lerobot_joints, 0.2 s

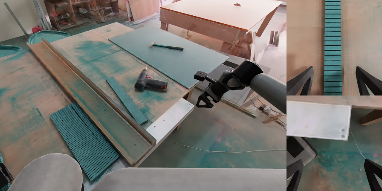R joints -19 54 -21 -120 10 65 -48, 516 -221 97, 23 29 -93, 77 -64 -1, 89. L joints 43 15 73 -133 41 76 -8, 192 550 41, 41 40 -82, 71 -71 1, 62. Torso joints 678. Base. Camera 66 58 585, 70 0 -72, 1 -100 1
{"right_j1.pos": -18.8, "right_j2.pos": 54.0, "right_j3.pos": -21.4, "right_j4.pos": -119.9, "right_j5.pos": 9.7, "right_j6.pos": 65.4, "right_j7.pos": -48.4, "right_grip.pos": 99, "left_j1.pos": 42.7, "left_j2.pos": 15.2, "left_j3.pos": 73.5, "left_j4.pos": -133.3, "left_j5.pos": 40.7, "left_j6.pos": 75.9, "left_j7.pos": -8.0, "left_grip.pos": 68, "t1.pos": 677.7, "forward.pos": 0.0, "left.pos": 0.0, "turn_left.pos": 0.0}

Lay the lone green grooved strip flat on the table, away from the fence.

{"right_j1.pos": -18.8, "right_j2.pos": 54.0, "right_j3.pos": -21.4, "right_j4.pos": -119.9, "right_j5.pos": 9.7, "right_j6.pos": 65.4, "right_j7.pos": -48.4, "right_grip.pos": 99, "left_j1.pos": 42.7, "left_j2.pos": 15.2, "left_j3.pos": 72.2, "left_j4.pos": -132.4, "left_j5.pos": 40.2, "left_j6.pos": 74.3, "left_j7.pos": -7.9, "left_grip.pos": 68, "t1.pos": 677.7, "forward.pos": -0.2, "left.pos": 0.1, "turn_left.pos": 0.0}
